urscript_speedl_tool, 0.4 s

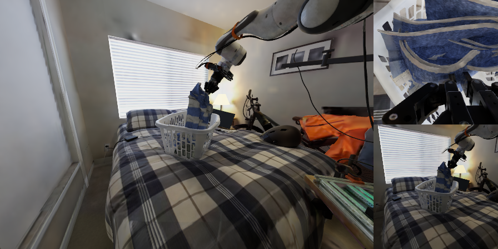R 129 0 834, -52 85 2, -45 -29 84, 11. Camera 415, 0 24 97, 100 0 0

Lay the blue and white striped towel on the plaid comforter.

speedl(in_tool([0.004, 0.001, -0.010, 0.00, 0.00, 0.00]), a=5)
rq_move(254)
